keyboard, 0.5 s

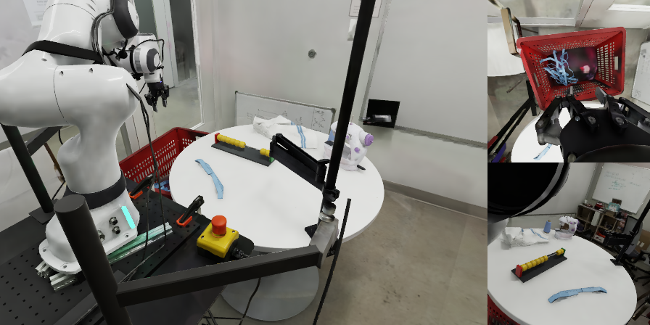R -404 518 1303, -1 99 14, 54 -11 83, 56. Camera 687, 0 54 84, 100 0 0

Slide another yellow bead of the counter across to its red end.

> d47 f3 s20 k1 x1
